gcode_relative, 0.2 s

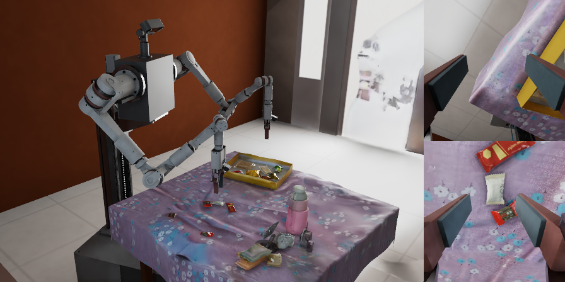R 428 -168 79, 0 0 -100, -1 -100 0, 52. L 509 416 142, 0 1 -100, 23 -97 -1, 67. Camera 949 -1676 884, -32 88 -34, 94 34 0

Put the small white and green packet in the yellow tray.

T1 G91 G1 X-0.3 Y-2.1 Z0.2 A0.0 B0.0 C0.0 S52.5
T2 G91 G1 X0.0 Y0.0 Z0.0 A0.0 B0.0 C0.0 S67.9
